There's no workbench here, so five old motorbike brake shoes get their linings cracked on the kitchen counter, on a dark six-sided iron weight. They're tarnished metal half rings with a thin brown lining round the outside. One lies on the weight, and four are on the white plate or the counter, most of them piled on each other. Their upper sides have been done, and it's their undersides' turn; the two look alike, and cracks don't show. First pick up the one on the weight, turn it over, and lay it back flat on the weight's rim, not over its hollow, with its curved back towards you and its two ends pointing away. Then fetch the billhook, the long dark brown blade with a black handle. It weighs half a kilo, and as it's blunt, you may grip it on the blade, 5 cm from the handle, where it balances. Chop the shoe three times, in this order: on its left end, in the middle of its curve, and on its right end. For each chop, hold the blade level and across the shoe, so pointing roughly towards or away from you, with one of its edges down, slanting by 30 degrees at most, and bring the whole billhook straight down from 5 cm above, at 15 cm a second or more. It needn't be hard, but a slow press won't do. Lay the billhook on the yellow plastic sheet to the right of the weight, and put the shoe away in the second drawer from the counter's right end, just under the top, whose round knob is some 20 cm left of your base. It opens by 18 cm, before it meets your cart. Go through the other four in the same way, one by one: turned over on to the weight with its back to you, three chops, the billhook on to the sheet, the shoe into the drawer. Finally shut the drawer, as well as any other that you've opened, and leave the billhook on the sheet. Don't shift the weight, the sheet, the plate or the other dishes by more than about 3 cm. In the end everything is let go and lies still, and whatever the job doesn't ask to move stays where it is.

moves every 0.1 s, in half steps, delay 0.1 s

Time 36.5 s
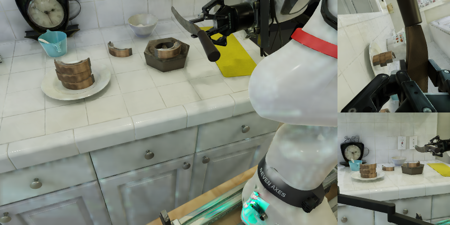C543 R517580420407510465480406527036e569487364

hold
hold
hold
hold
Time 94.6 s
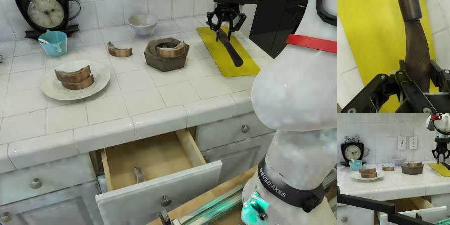C543 R551615469494599486400495508037e559492373

R450444325484504580490
R444428334482508576490
R442416344481512574490
R440400359480516570490
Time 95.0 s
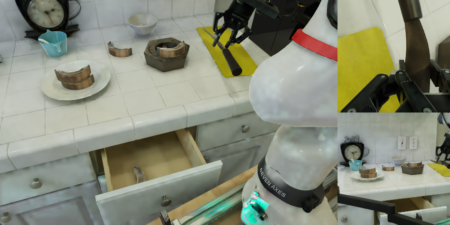C543 R543608443454585475411457516037e565485360

R440388370476518565490
R437380385479520561490
R431374396479522559490
R414378412487520561490
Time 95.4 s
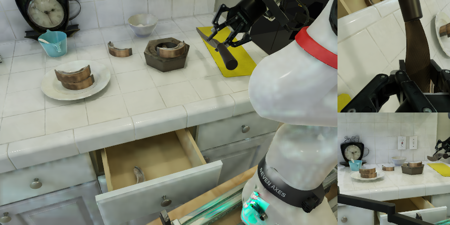C543 R532593423426560468432433531037e567482349

R400382421493518564490
R381406440504510568490
R366426456516502572490
R383486475520498560490
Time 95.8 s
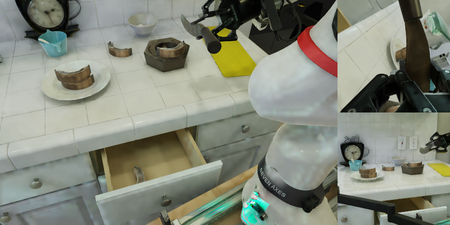C543 R516577412409530471461416538037e567480342

R406536490518498548490
R449548503511500528490
R479536513505502517490
R497516518500502510490
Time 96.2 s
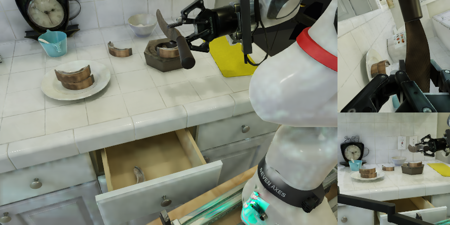C543 R501579407405512470479407530037e565481348

R502496521501504506490
R504486521
R504486521
R505488517
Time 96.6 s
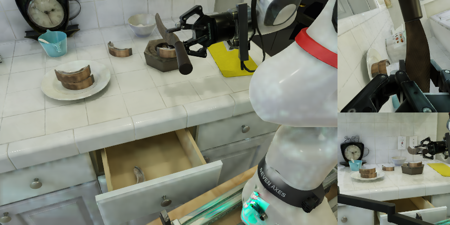C543 R501581408405510471482406529037e565482352

R504494511
R503500505
hold
R498504500
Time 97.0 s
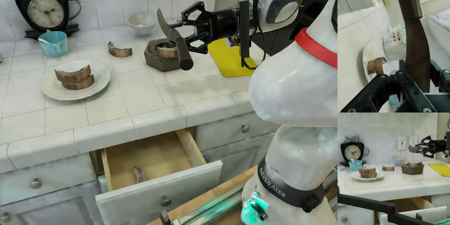C543 R501580410404509472483406529037e566482352

R496504497
hold
hold
hold
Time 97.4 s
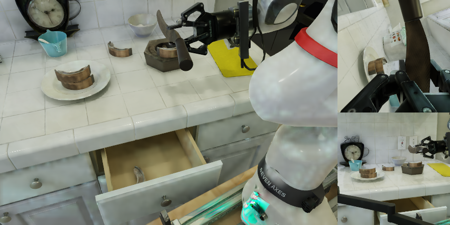C543 R501580410404508472483406530037e566482353

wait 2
R500556502
R500612502
R500660502
R500690502
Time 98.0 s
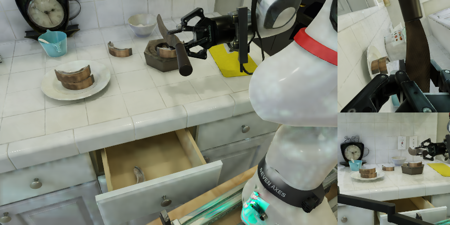C543 R501586409404509472483406530037e565484357

R497580504
R497462504
R527384517499496494462
R558336518500494490462
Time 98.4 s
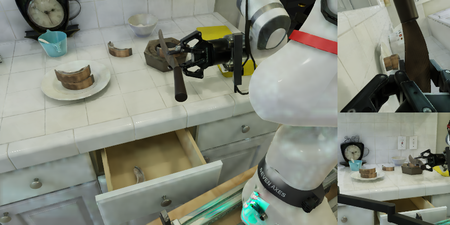C543 R501597410404505472487406530038e566490369

R576372509501492492462
R583434500502492490490
R559546490499494492490
R531636485497494495490
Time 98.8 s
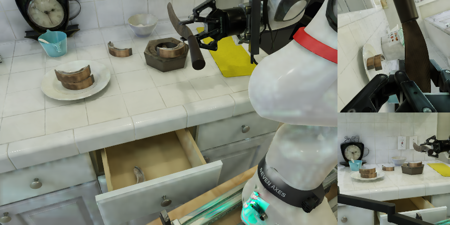C543 R510579414405507471484405528038e568485359

R511686484496494497490
R502710486498494498490
R502584490498492498490
R499450496500492498490
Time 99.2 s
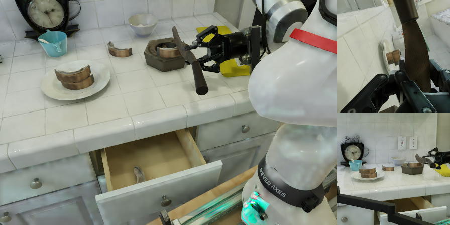C543 R513599413405506471485405529039e569490370

R521374518498492489461
R541328530500492488461
R554370528502490488463
R559432521502492490463
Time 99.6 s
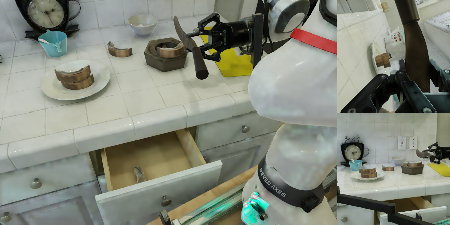C543 R515586417405504468486405529037e570489368

R544486506499494492463
R523514494497494495490
R510518488494494497490
R504514489496494497490
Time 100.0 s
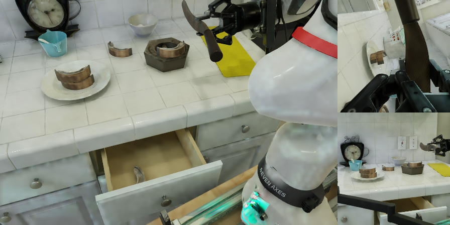C543 R521579420406508467483405527037e571487363

R504508489496494497490
R506506491499494496490
R503504492
R503502496
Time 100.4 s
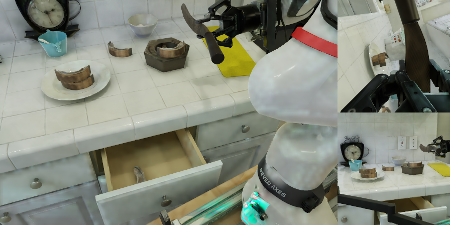C543 R521580420406507466482406528037e571487364

hold
hold
hold
hold
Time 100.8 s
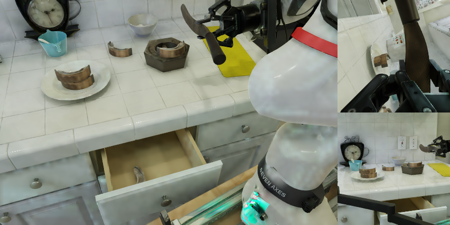C543 R521580419407509465481406528037e571487365

hold
R496498497500494500490
R493496495500488500490
R492498497500490500490
R492502501500494500490
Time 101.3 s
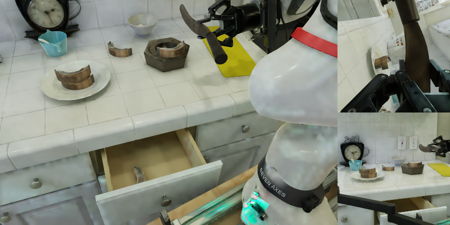C543 R521580418408509462480406528037e571488365

R496560501
R498616502
R498666502
R495694503
